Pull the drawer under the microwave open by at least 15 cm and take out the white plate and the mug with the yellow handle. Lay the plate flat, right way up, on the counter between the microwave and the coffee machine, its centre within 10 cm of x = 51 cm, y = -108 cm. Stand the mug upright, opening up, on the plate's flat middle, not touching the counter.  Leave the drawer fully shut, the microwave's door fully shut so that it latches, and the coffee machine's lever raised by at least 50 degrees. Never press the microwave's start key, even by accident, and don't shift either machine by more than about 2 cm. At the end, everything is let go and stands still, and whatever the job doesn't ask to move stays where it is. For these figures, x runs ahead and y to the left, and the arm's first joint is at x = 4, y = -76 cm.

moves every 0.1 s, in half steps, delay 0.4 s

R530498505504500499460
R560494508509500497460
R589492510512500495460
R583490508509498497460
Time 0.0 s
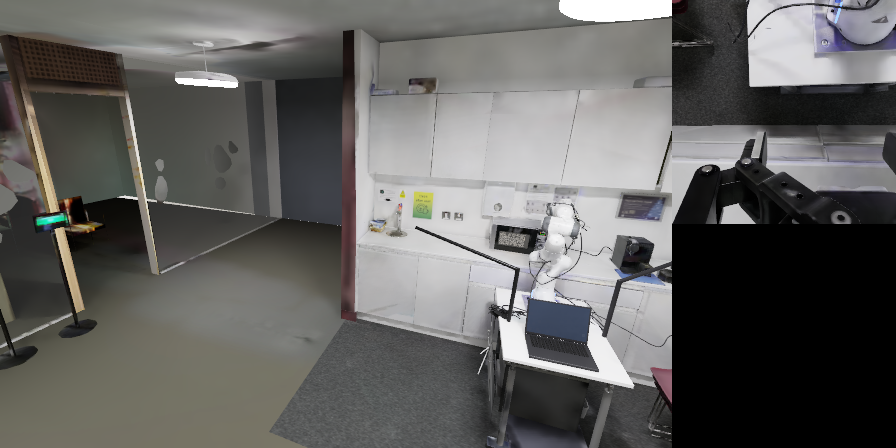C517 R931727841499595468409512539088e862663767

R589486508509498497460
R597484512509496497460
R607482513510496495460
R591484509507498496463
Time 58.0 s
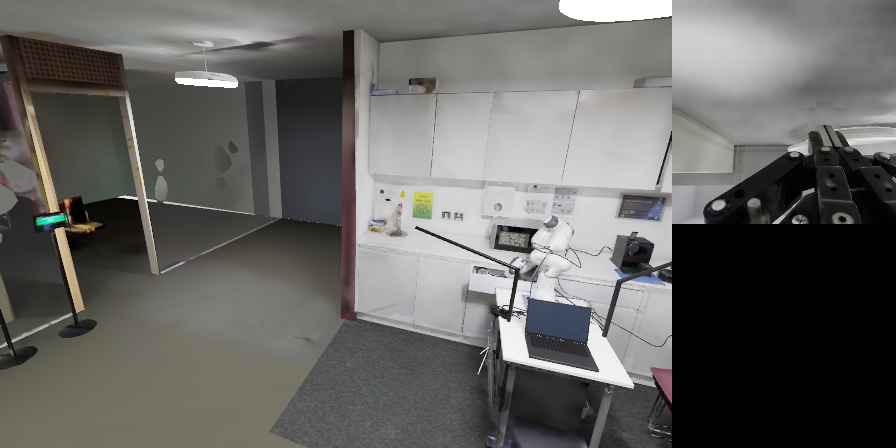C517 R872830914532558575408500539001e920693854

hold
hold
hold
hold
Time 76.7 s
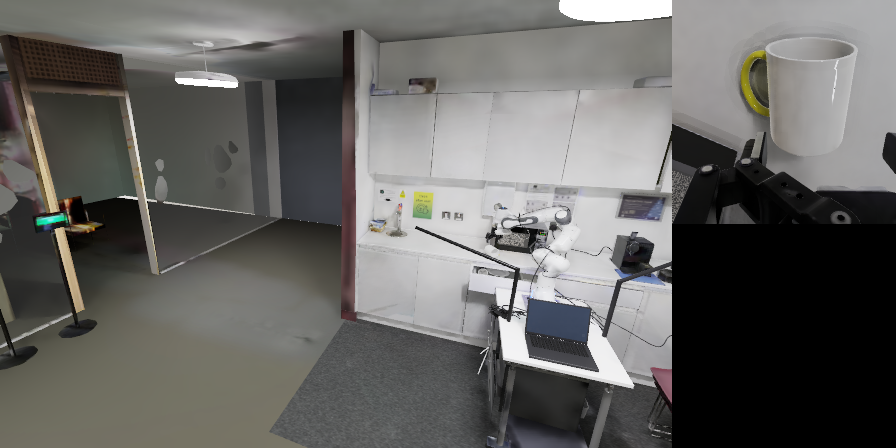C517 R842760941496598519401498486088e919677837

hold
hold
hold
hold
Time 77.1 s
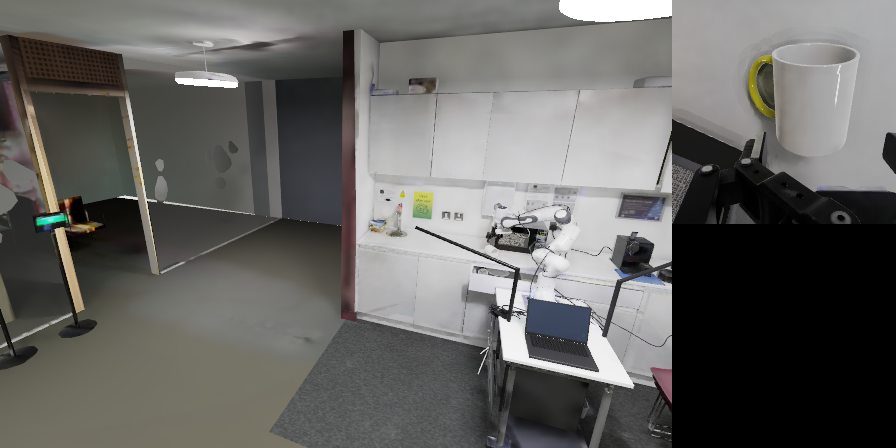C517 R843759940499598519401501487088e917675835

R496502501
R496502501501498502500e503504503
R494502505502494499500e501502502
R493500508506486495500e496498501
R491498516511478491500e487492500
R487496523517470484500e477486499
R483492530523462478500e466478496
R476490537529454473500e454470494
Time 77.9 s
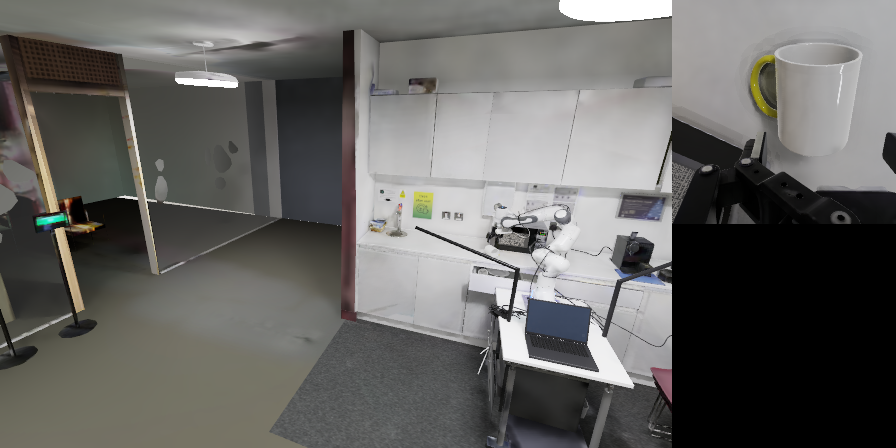C517 R843759940499598519401502486088e917675835

R473486540531448467500e443462489
R471484541533440460500e433458486
R467482542535432454500e424454483
R460482542536426448500e416454481
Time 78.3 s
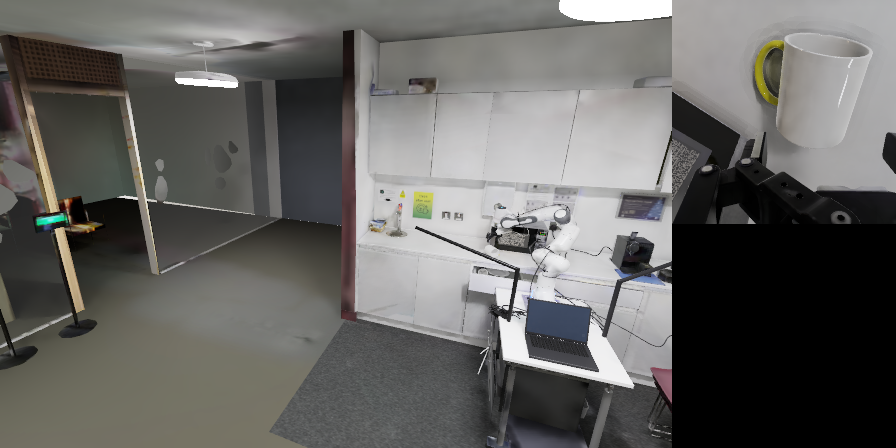C517 R842758942502597524405509471088e915674835

R454480541536418442500e409452477
R446478534535412438500e402454473
R437476529533408431500e397454467
R429478521533404424500e392456464
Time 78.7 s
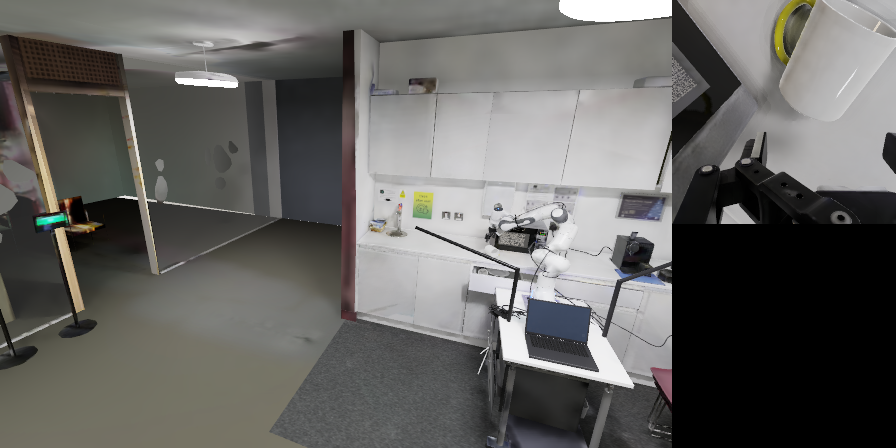C517 R838755947509592538421530447088e909670834

R421480512530400419500e387460460
R414484501530396413500e382464454
R411490490527392408500e379468449
R408498479525390403500e377472444
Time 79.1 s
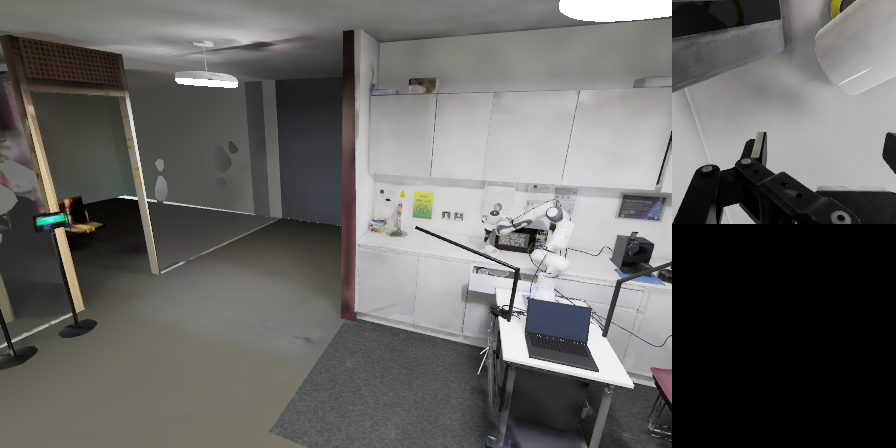C517 R830752951513581557463557427088e898665831

R408508464522390398500e376478440
R410518452519392393500e375484436
R415530441519392389500e374492431
R423542431515392386500e375498429
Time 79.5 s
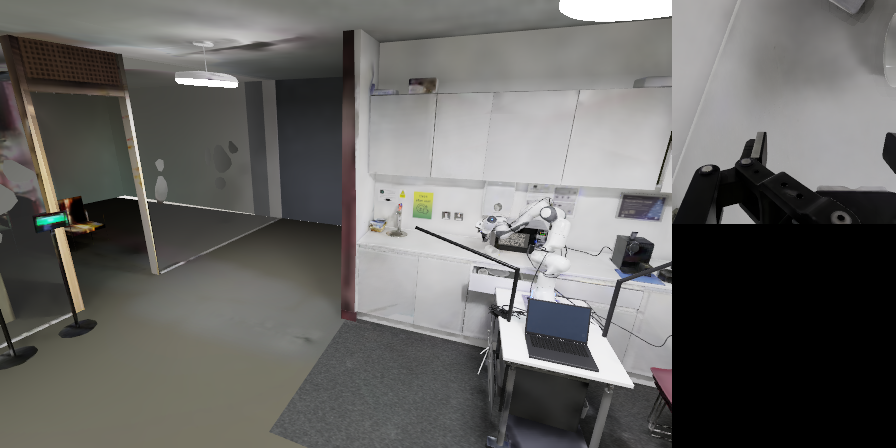C517 R818749951510567574530568434088e885660827

R434552422512394383500e376504425
R448560416510396382500e381512423
R464566410508398381500e384518419
R482572407506400381500e389524417
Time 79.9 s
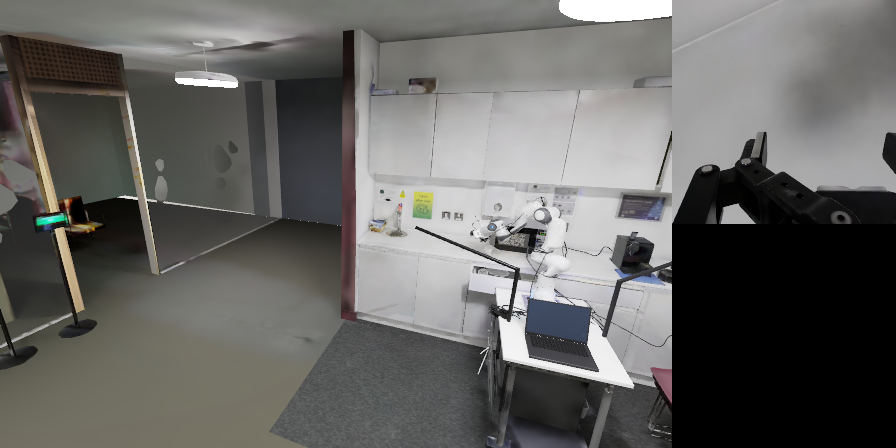C517 R805750945500557582588539474088e870658819

R501574404504404380500e394530416
R520574404501408379500e399536413
R537572405499412379500e405540413
R553566407498416380500e409546412
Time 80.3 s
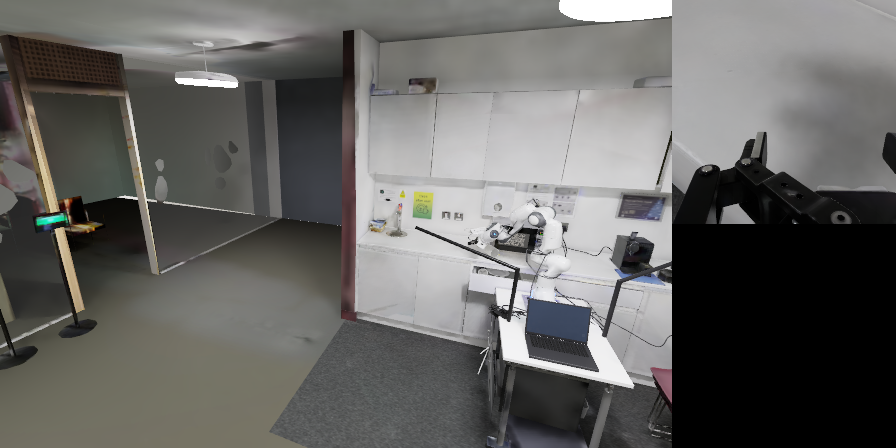C517 R796758934489555583594480526088e855659810

R569560410495422384500e415550414
R582550414492428387500e421552416
R593542419491432391500e428554418
R600530423488438394500e436556422
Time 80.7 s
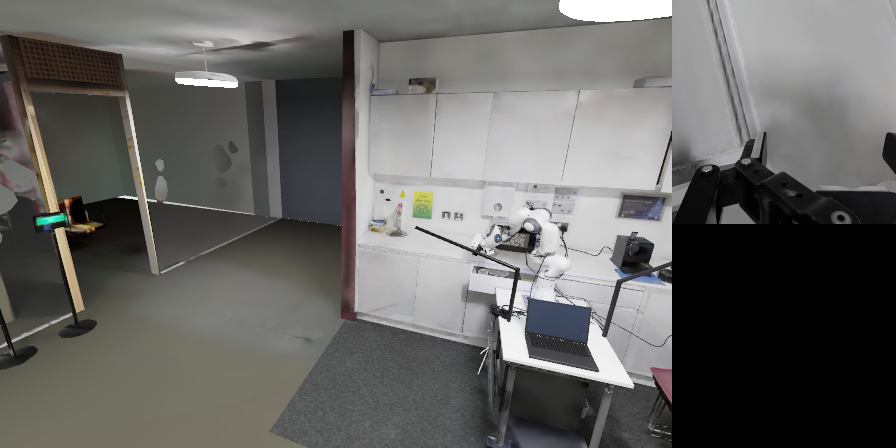C517 R797768922486561578544433560088e843663800

R603520428486444400500e443556427
R603510435485450404500e448556428
R606502440486454408500e454556432
R607494442486460414500e463552437
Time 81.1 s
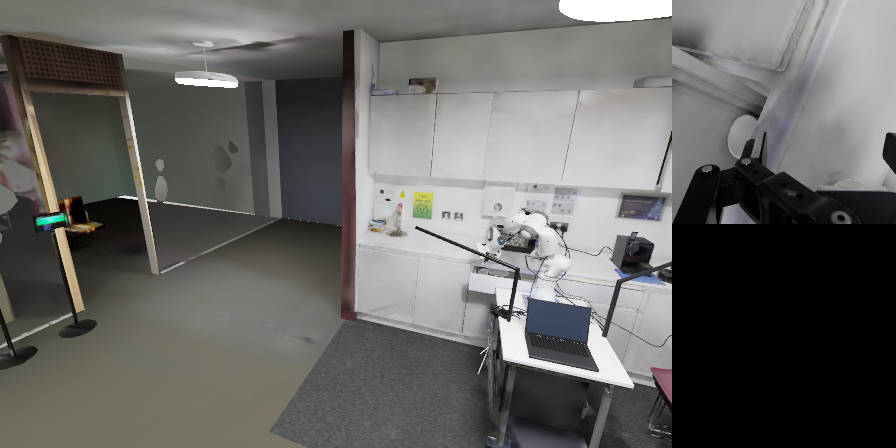C517 R807776911493568573478427565088e833669790

R602488445484466422500e467548442
R593484448483472430500e474546448
R585480452485476439500e478540454
R578480456487482446500e483536459
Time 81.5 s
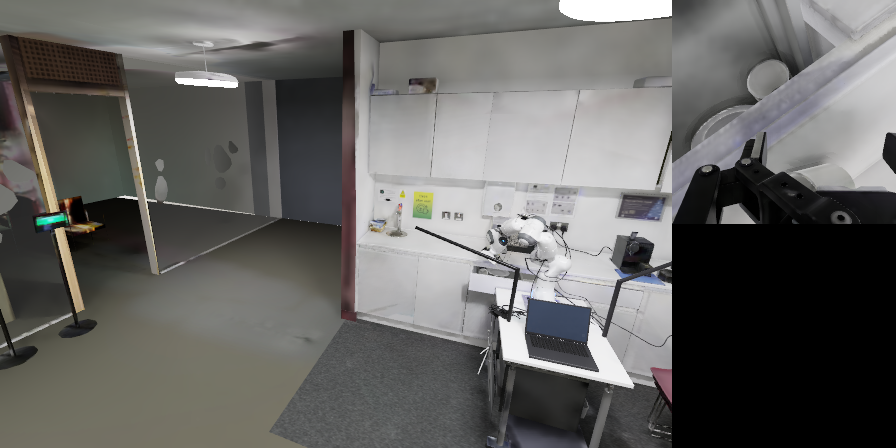C517 R819778904507571570431452555088e825676782

R568480460488486455500e487528467
R556484465488492465500e491522474
R545486469489496474500e495516482
R537490474491500483500e498508487
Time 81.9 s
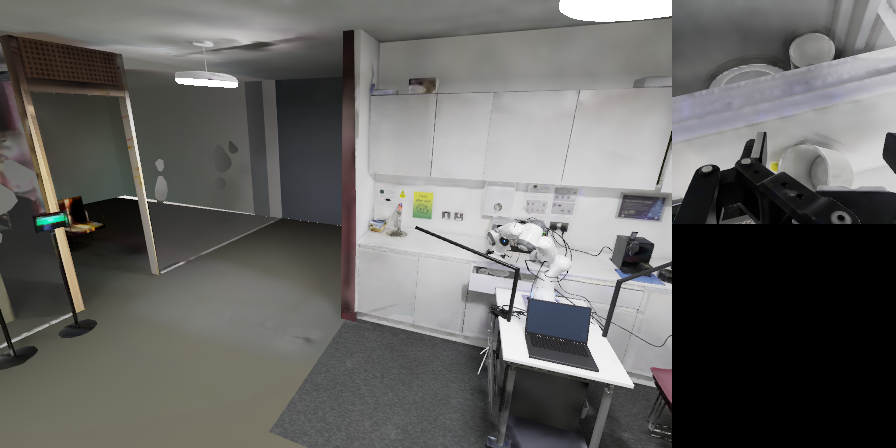C517 R829776899519570569412481543088e821682776

R530492476493502489500
R526494476492504493500
R526496476493504496500
R524496476493504496500
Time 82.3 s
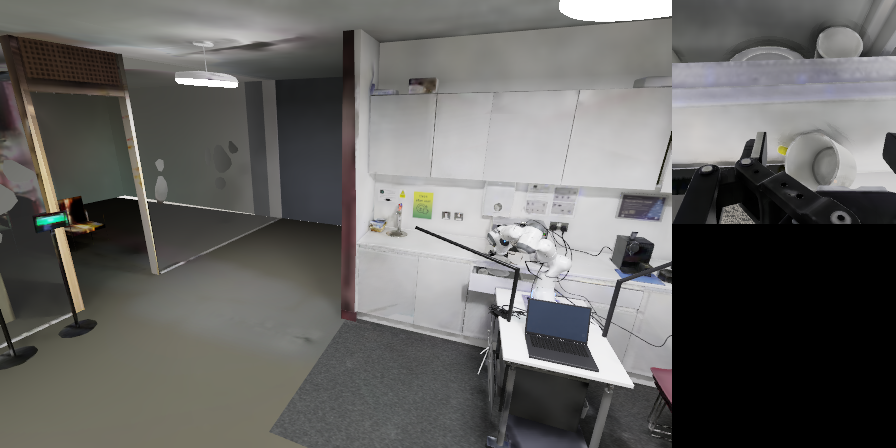C517 R834775897525568569407496537088e819685772

R524498476493504496500
R518498480493504496500
R510500486
R504500495
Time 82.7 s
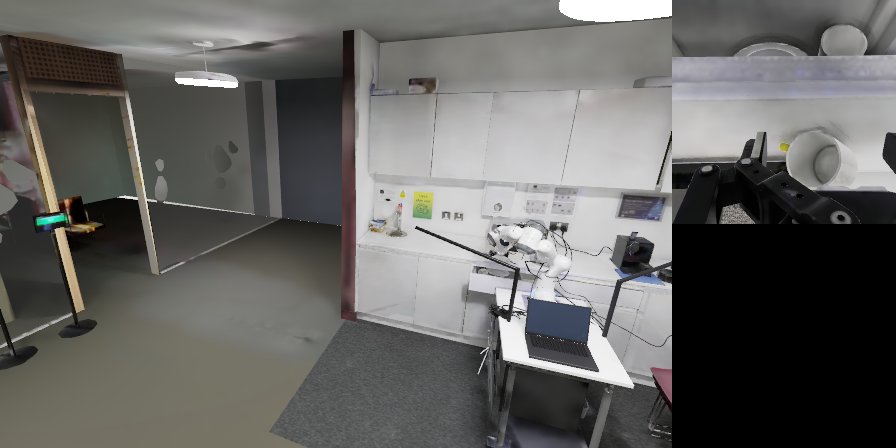C517 R835774897526568569407498537088e819686772

hold
hold
hold
hold
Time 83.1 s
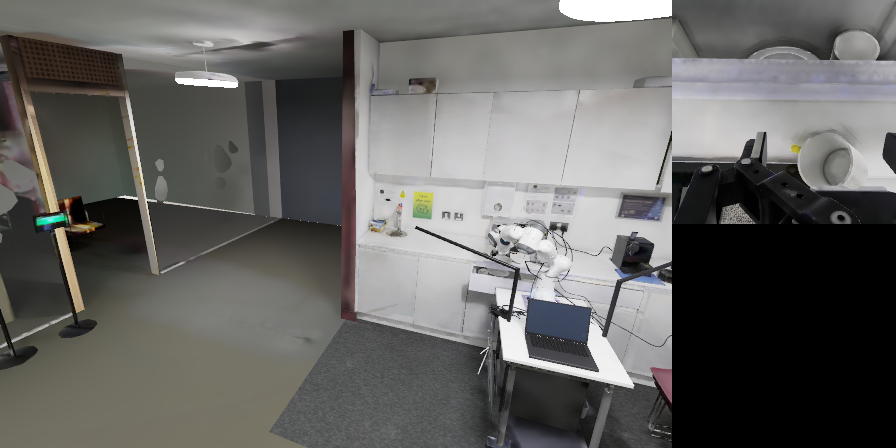C517 R837774894528569566408501538088e820686771

R499530502494502505460
R499562504488500507460
R499584504483500509460
R499604510478500512460
R495612515476500516460e504460614
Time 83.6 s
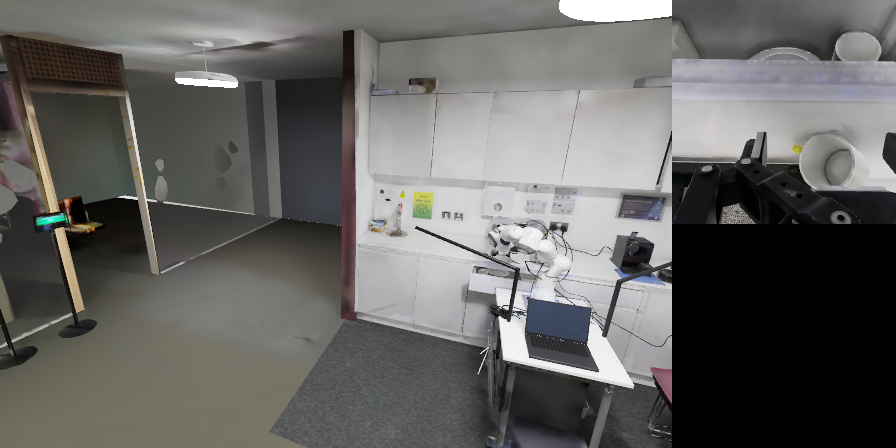C517 R838774894529569566408501539087e820685772

R489608516476500518460e509460617
R489604524481498515460
R491602531483496514463
R487588530488494511472
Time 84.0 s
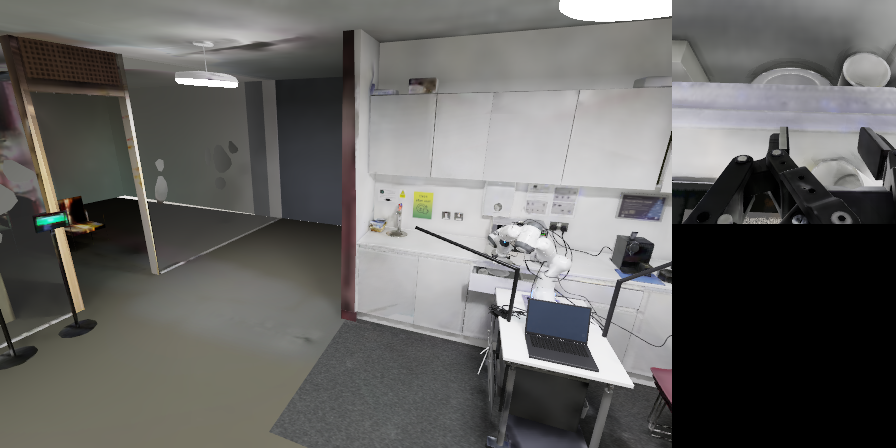C517 R839783893529574560408504540052e819684778

R490586534493494510482
R492586541495494509491
R490572539498496508500
R496570543498496506500
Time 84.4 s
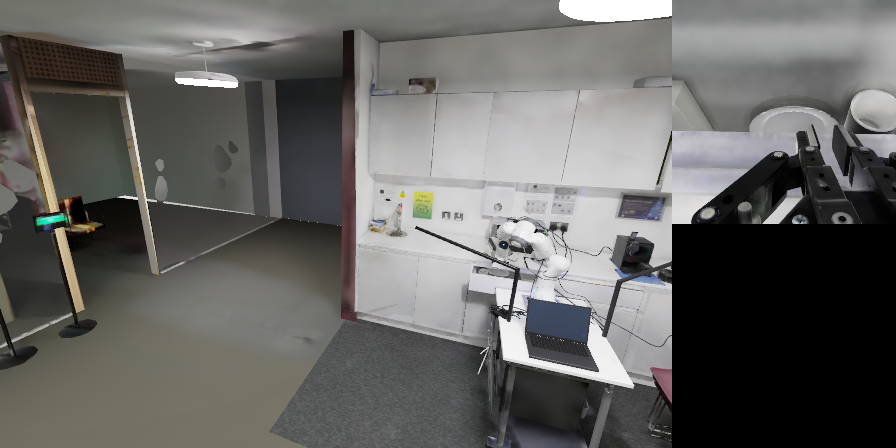C517 R841798895527581552409503541014e818681793

R498568549500496506500
R498568548498496506500
R499564546498496508500e518510593
R497554539496498507500
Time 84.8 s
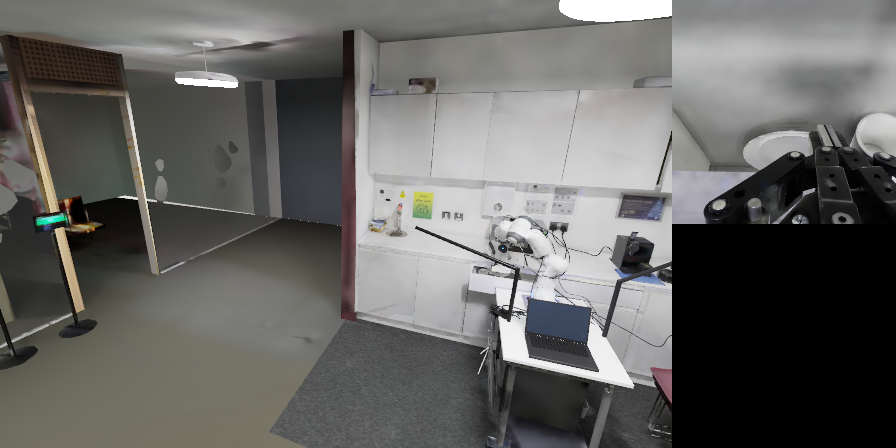C517 R842810898525583549409503540000e818681806

R491546537495498509500
R488542534497498510500
R492542533498498508500
R497540537505498504500
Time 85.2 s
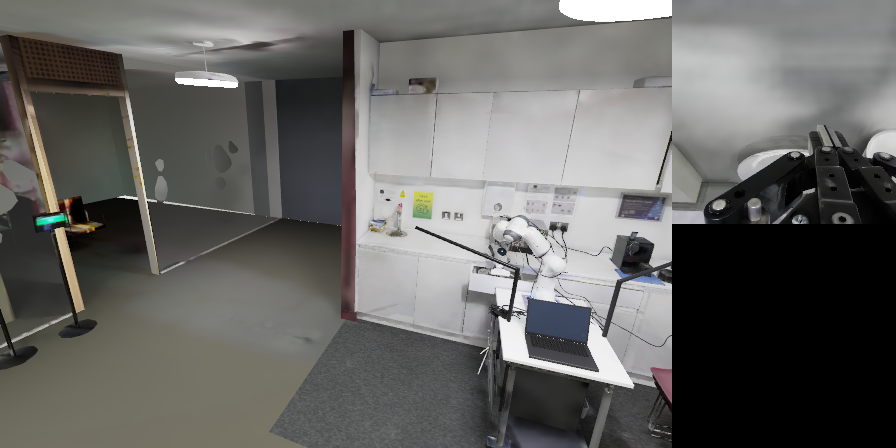C517 R844819903524585548408504540000e819683818

R499536539513498500500
R503528545528496492500
R505524545538496486500
R506516543543498482500
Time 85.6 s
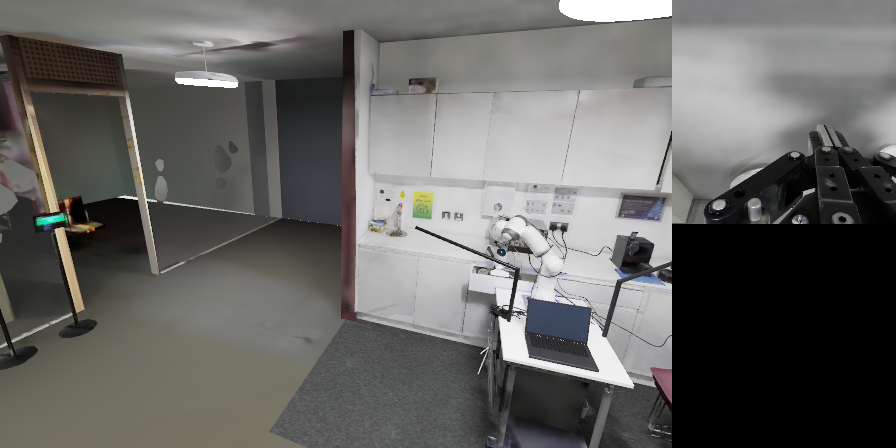C517 R845825906522587545408503540000e821685827

R510506536543500482500
R512500535541500483500e416590417
R516498536536500486500
R520498537529500488500
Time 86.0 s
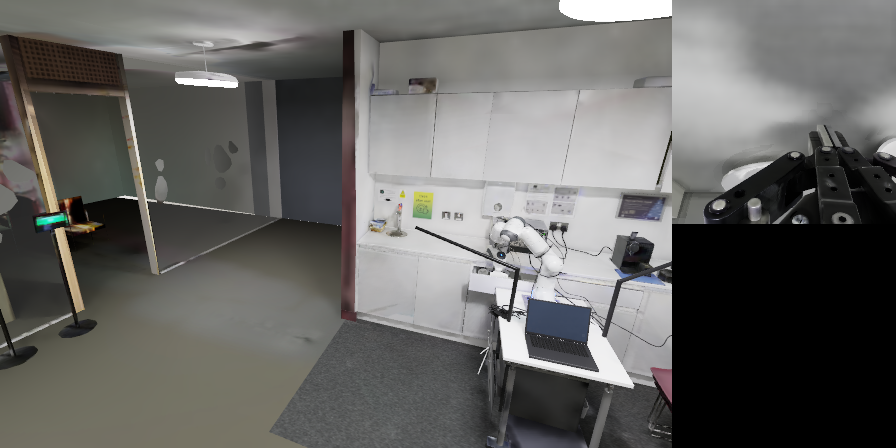C517 R845828912523582553408501539000e818689827

R525496537526500489500
R525496537524500490500
R517496532521500494500
R512496524516500496500
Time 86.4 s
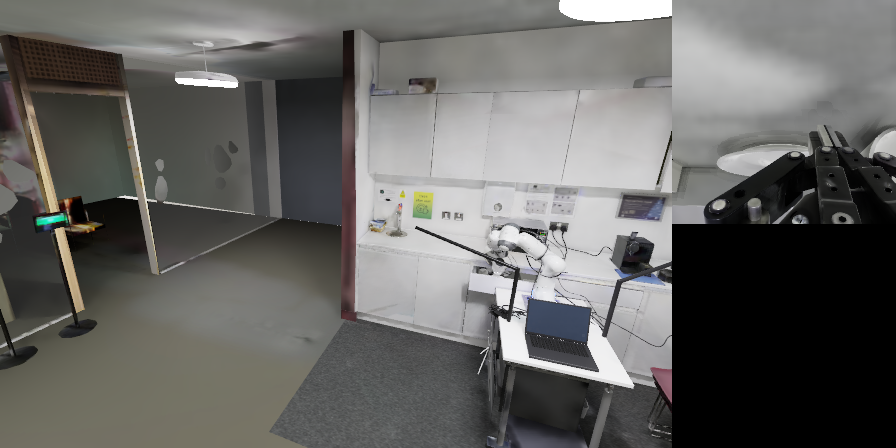C517 R845828915528571565408501539000e807699816

R507496519511500497500
R504494516511500499500
R504494516509500498500
R502496515509500498500
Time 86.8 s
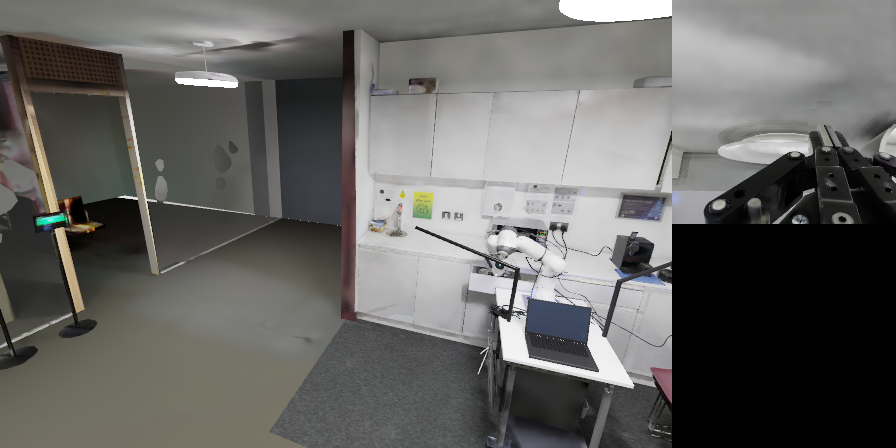C517 R848828918531565570408502539000e804705813

R503498511507500498500
R502500507
R501500504
hold
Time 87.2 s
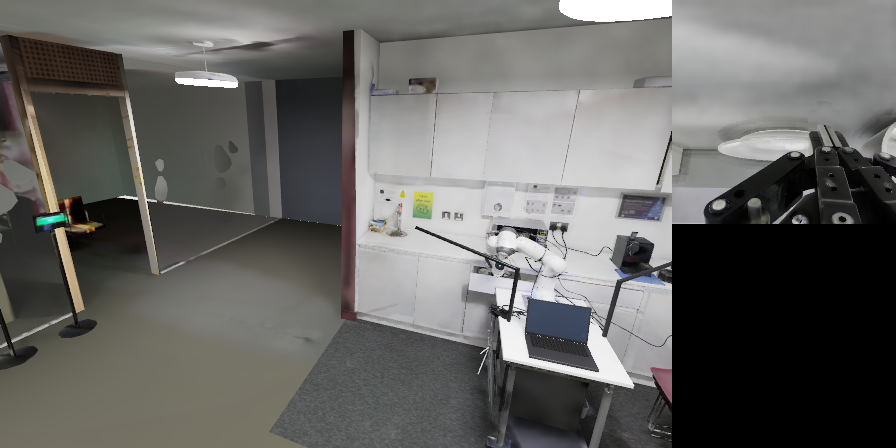C517 R848828919531563571408501539000e803706812

hold
hold
hold
hold
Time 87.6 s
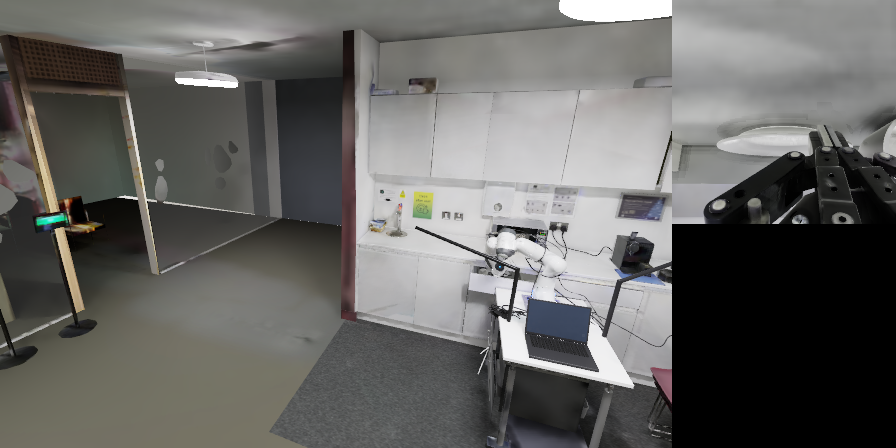C517 R848828920532561573408501539000e802708811

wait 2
R506502500501504502540
R513502500503508505540
R519502499505510506540
R525502501505512504540
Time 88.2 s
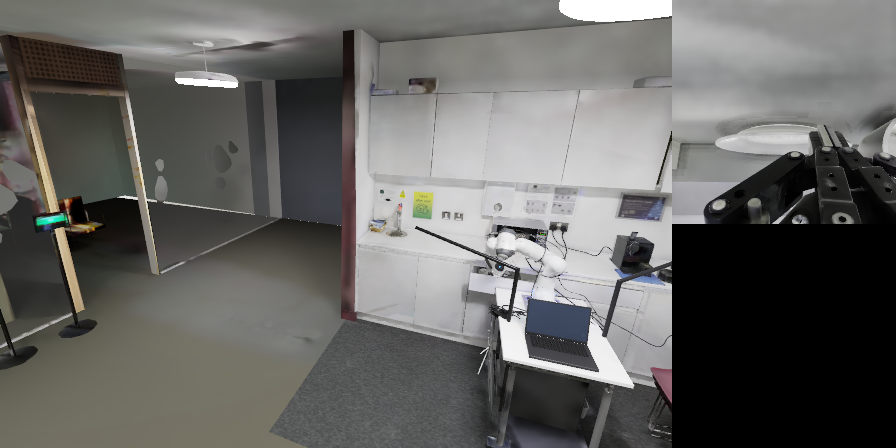C517 R848828920532560573408501539000e802709811

R529502500507514504538
R531504501507514504529
R532504499507516504520
R532504499507514504511
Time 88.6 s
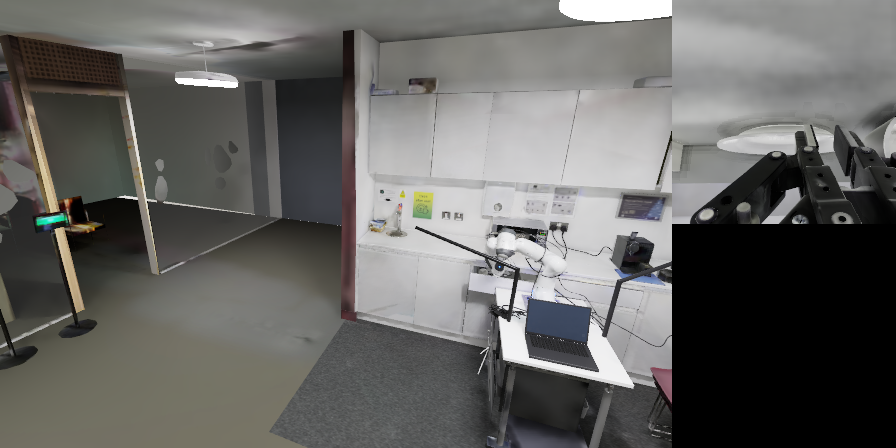C517 R848828920532560573409499541025e802709811

R532504499507516504500
R530506497507516506500
R530506497507516506500
R529506494507516506500
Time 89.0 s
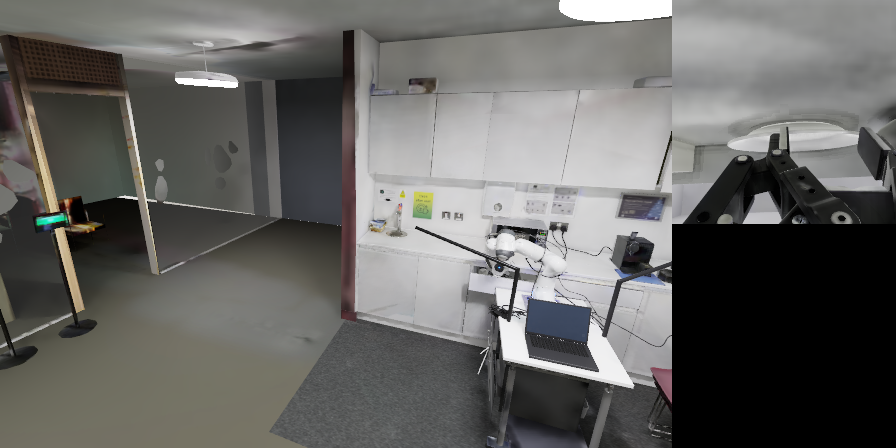C517 R851828921535558573411496546058e801711812

R531506495507516506500
R531506493506518508500
R531506493506518508500
R529506492504518507500
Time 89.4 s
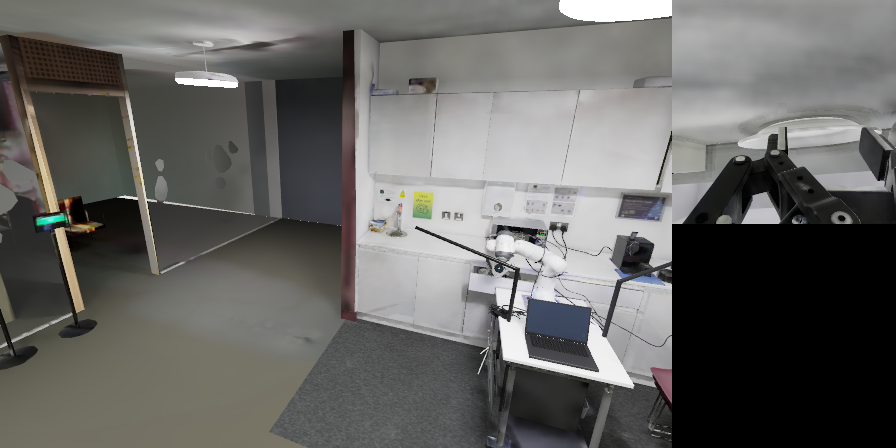C517 R854828922539556574414492551059e800713812

R529506492504518507500
R529506492506518508500
R529506494506518508500
R529508494507516506500
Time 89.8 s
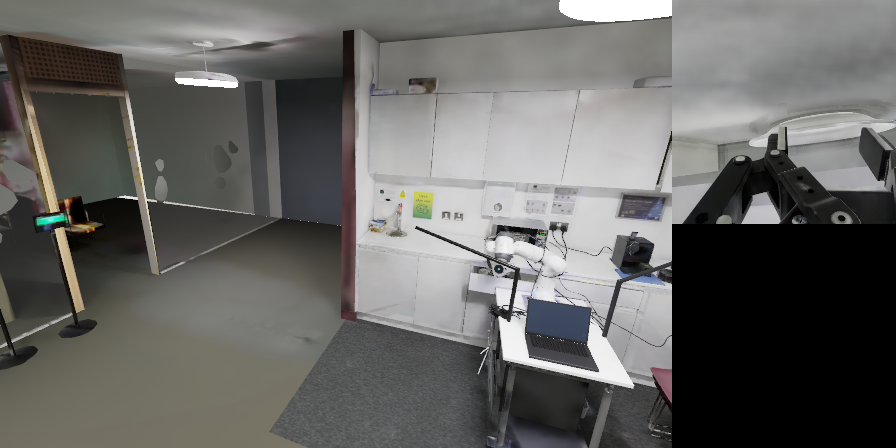C517 R857828923542554573418488555059e800716812

R529508492507516506500
R528508492507516506500
R527506493506518508500
R525504493506516508500
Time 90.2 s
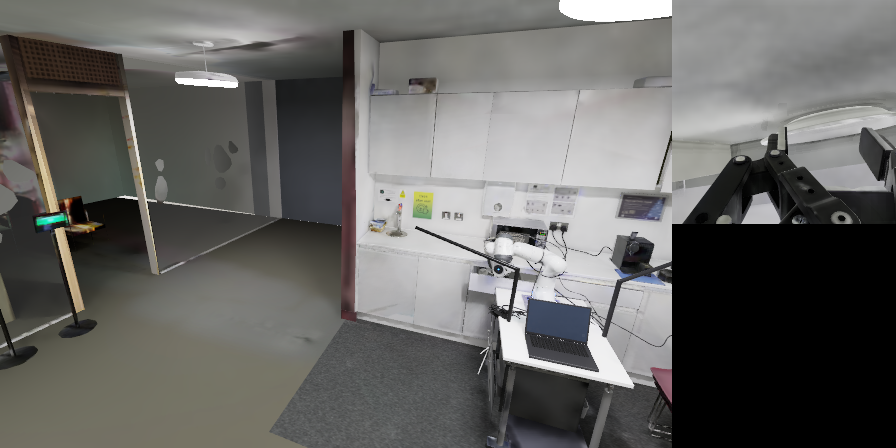C517 R860828923545552572422484560059e799718812

R519504493505512506500
R511504493503508505500e493530488
R507504492501506504500
R502504492
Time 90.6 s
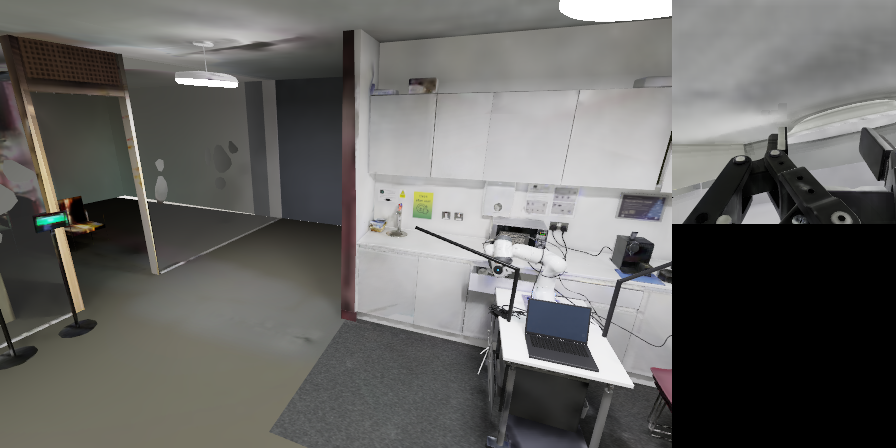C517 R864829923549551571426481565059e798722812

R500504492
R500504494
R502504494
hold
